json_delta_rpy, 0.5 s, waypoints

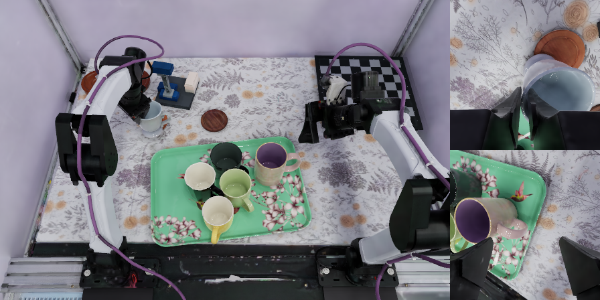R 329 -212 161, 43 51 -75, 40 -85 -35, 89. L 435 295 100, 21 29 -93, 76 -65 -4, 7. Camera -182 7 948, 51 2 -86, 0 -100 -3

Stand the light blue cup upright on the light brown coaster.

{"right": {"position": {"x": 0.1, "y": -0.2, "z": 0.2}}, "left": {"position": {"x": 24.2, "y": 0.8, "z": 20.0}, "rotation": {"roll": -1.2, "pitch": -6.5, "yaw": 2.5}, "grip": 0.00}}
